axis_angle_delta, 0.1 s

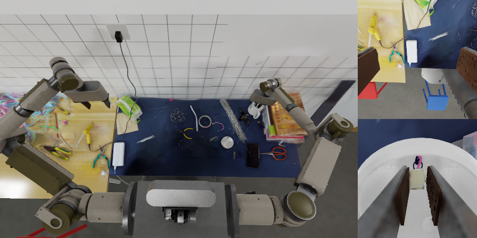R 605 -509 80, 0 0 -100, -25 -97 0, 17. L 420 379 467, 1 -1 -100, 5 -100 1, 84. Camera 42 -3 1260, 37 1 -93, 1 -100 -1

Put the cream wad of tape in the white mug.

right position: 0.0 0.0 -0.6; rotation: -0.05 -0.02 1.00 0.4; gripper: 1.4
left position: 0.1 0.2 0.2
